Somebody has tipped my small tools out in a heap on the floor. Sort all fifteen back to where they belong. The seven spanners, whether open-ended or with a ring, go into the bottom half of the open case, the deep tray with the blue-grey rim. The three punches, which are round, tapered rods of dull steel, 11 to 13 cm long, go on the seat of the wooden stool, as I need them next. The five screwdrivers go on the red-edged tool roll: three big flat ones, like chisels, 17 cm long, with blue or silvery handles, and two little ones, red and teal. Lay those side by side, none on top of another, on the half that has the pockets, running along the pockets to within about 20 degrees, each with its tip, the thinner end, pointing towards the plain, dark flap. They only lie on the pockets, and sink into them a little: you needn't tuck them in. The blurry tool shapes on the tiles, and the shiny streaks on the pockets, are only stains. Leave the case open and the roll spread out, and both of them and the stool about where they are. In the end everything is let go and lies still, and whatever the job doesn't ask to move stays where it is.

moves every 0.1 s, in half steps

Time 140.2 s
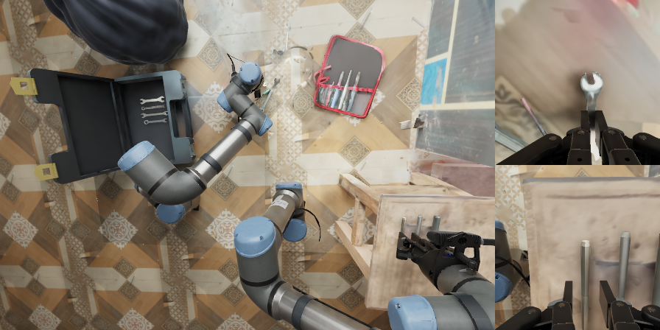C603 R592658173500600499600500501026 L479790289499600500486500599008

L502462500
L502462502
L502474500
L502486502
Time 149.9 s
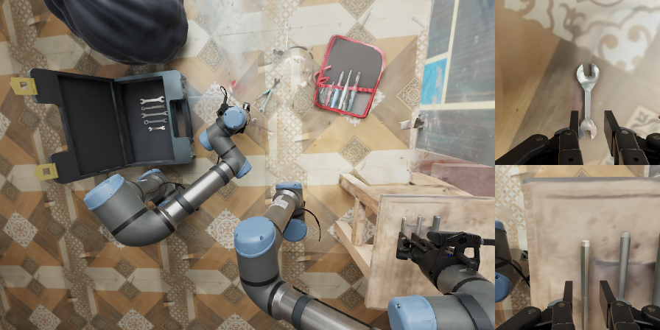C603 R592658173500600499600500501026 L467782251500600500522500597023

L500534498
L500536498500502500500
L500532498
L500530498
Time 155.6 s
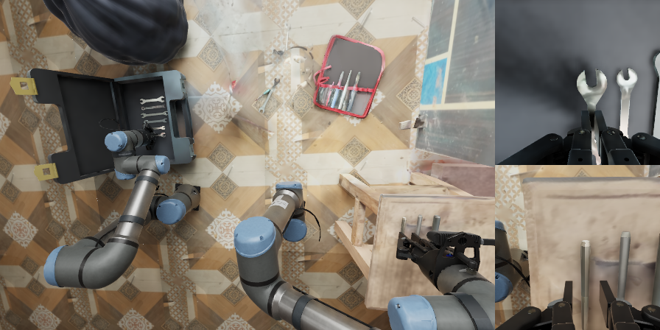C603 R592658173500600499600500501026 L349788228500600500490500599007

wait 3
L500508500
L500514500
L500520500
L500516500
L500514500
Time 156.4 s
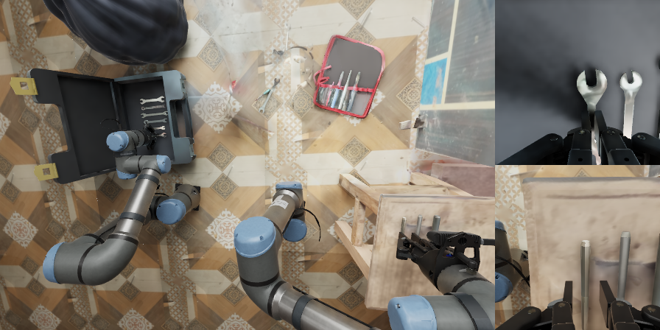C603 R592658173500600499600500501026 L349790228500600500490500599007

L500508500500500500514
L500504500500500500512
L500500500500500500512
hold
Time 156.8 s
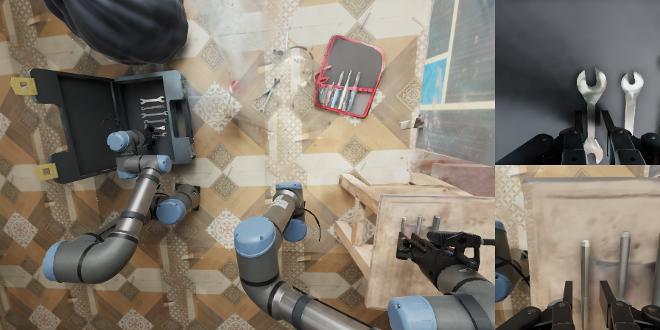C603 R592658173500600499600500501026 L349791228500600500490500599018

hold
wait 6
L500488500500500500507
L500476500500500500507
L500466502500500500507
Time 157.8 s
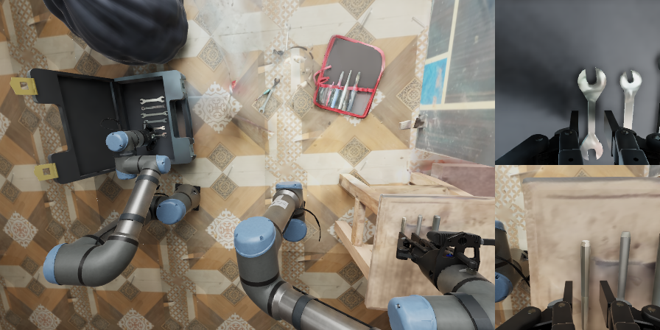C603 R592658173500600499600500501026 L349789228500600500490500599025

L500470502
L500482502
L500494500
L500500500
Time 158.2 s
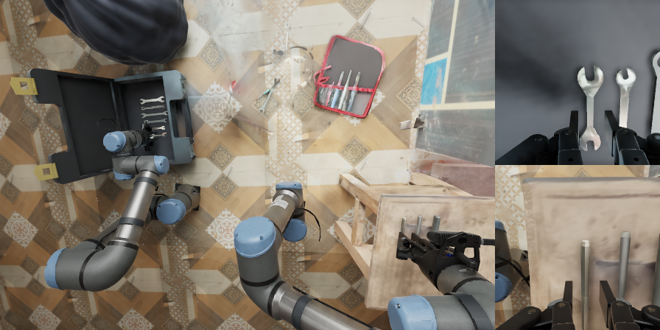C603 R592658173500600499600500501026 L349786228500600500490500599026

hold
L505488505500508500500
L517458511500526500500
L535422519500548500500
L544396517500560500500
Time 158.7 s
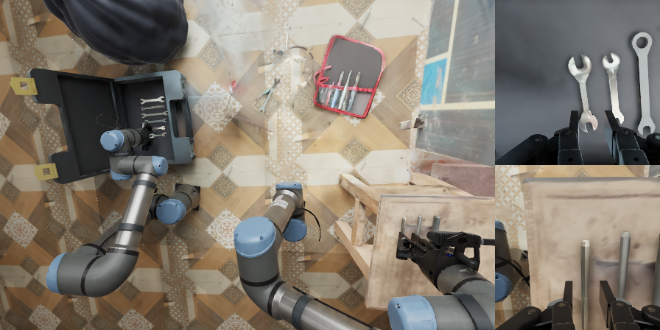C603 R592658173500600499600500501026 L353777230500600499508501600026

L543398512500560500500
L531424502502544500500
L516464501502522500500
L504490499
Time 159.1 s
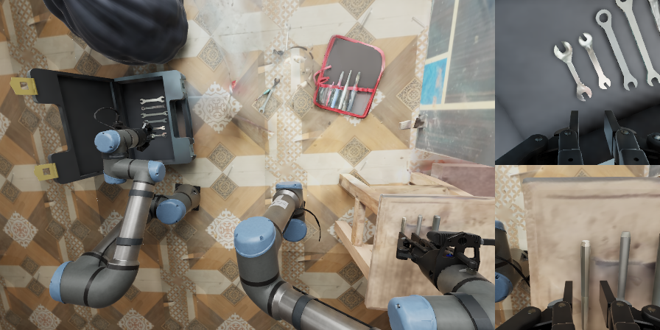C603 R592658173500600499600500501026 L358765231500600500532500595026

L500498502
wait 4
L511498514500506500500
L543494550500524500500
L592488602500552500500
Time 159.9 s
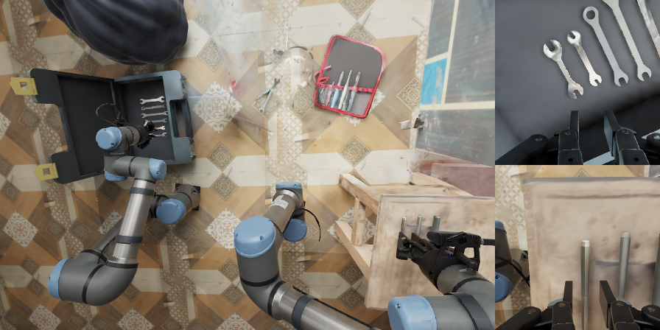C603 R592658173500600499600500501026 L362764236500600500540500592026

L652488646500580500500
L713494671498600500500
L772510671498612500500
L691512606498576500500
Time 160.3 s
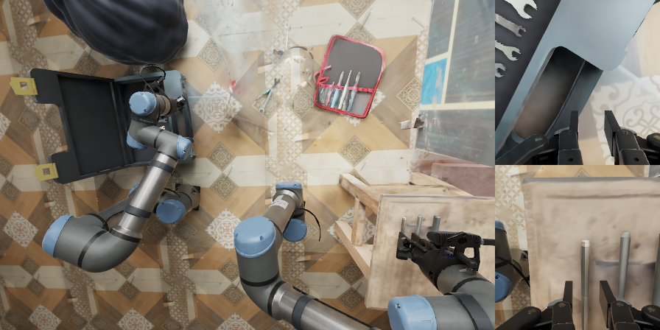C603 R592658173500600499600500501026 L400764265500600500585500553026

L719526584500580500500
L761538567500590500500
L739536559500580500500
L734546526500574500500
